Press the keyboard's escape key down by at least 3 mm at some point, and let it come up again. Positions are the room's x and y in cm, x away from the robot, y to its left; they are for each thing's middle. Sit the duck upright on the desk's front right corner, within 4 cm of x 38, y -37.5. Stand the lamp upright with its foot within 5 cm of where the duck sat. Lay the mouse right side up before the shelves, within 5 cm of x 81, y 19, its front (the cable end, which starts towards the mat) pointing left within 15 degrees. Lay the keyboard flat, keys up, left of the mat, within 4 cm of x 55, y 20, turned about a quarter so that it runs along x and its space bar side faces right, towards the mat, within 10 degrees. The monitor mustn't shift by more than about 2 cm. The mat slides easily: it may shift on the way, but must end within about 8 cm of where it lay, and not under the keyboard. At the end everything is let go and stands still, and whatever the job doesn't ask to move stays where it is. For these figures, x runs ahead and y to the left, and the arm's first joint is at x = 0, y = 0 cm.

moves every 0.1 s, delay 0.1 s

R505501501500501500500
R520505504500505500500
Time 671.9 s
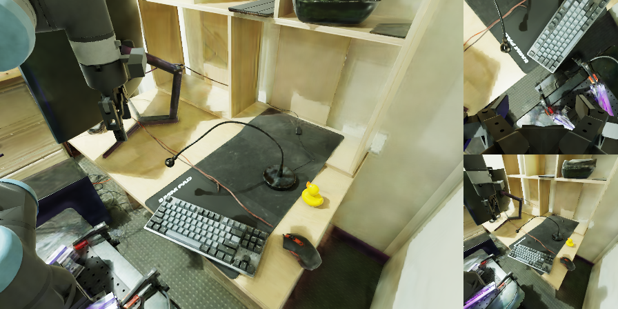C541 R438580362499600500521501402085

R543510508500510500500
R567518509500516500500
R586527507500520500500
R601539502500524500500
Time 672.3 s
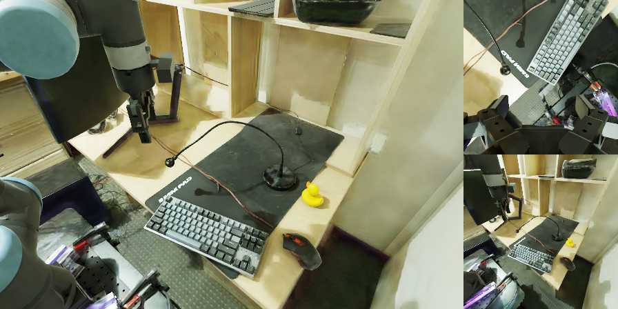C541 R456584365500600501508501400085

R611550494500526500500
R616561484499528501500
R615571473499528501500
R609580463500528501500
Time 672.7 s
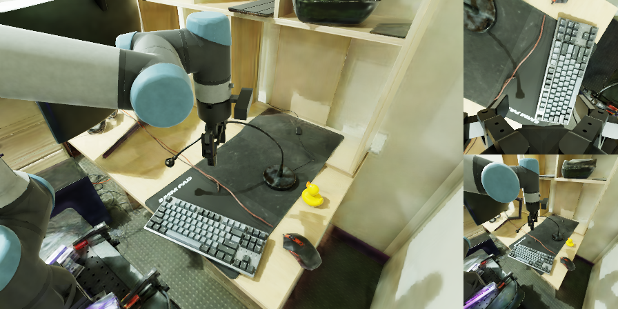C541 R501606360500600500471500404085

R599585454500527500500
R585585450500526500500
R570581450499523500500
R552572455500519501500
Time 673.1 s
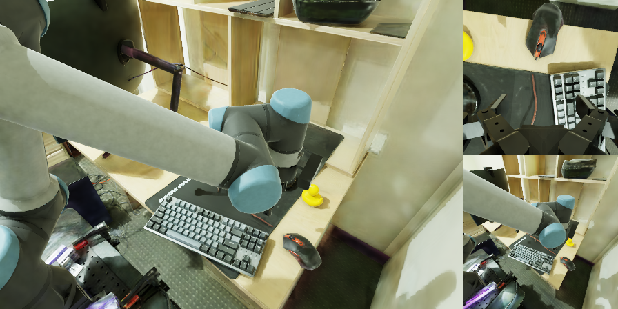C541 R534636343500600500441500419085

R536557464500515501500
R520536476500509500500
R508517489500504500500
R501505496
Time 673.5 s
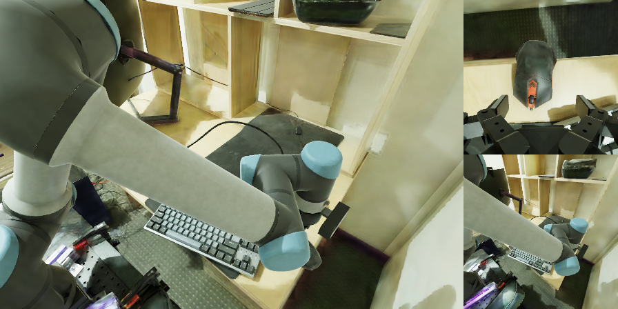C541 R544650333501600500431500427085

R499502499
R499502499
R499502499
R498503499
R498502499
R499502499
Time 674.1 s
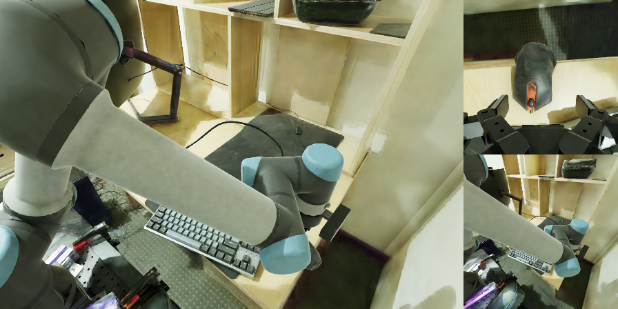C541 R544651333500600500431500428085

hold
hold
hold
hold
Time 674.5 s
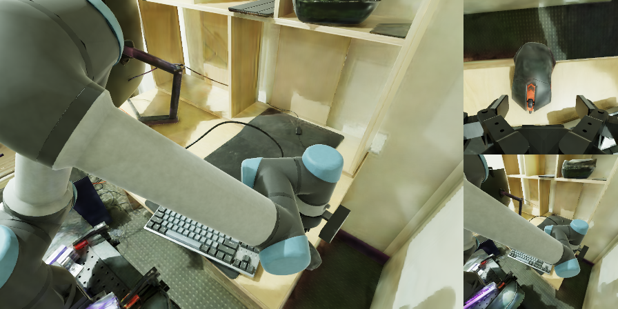C541 R544651332500600500431500428085

R503504501500502500500
R506507501500504500500
R509510502500505500500
R509510502500505500500
R508511503500505500500
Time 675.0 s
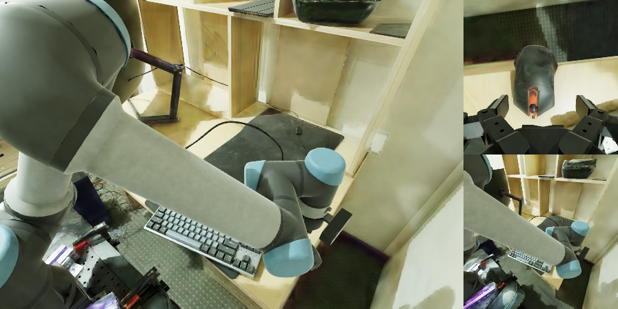C541 R545654333500600500428500431085

R507511503500504500500
R506511503
R505512502500501499500
R503512502
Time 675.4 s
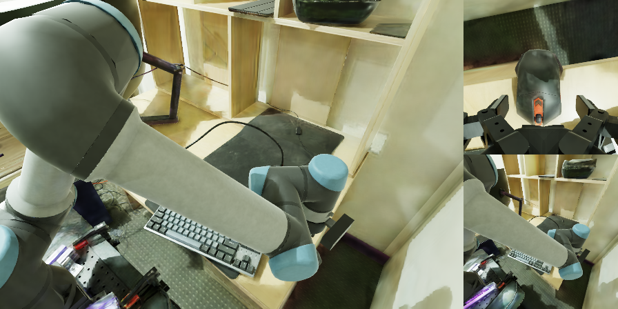C541 R548659333499600500425500434085

R502512502
R500508502
R500508502
R499508502
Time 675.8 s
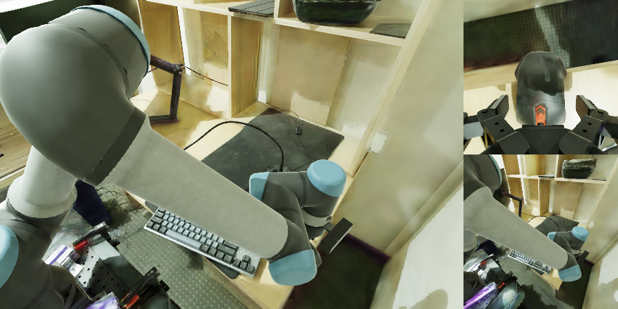C541 R548662333500600500424500435085

R500509502
R499507502
R500506502
R500503502
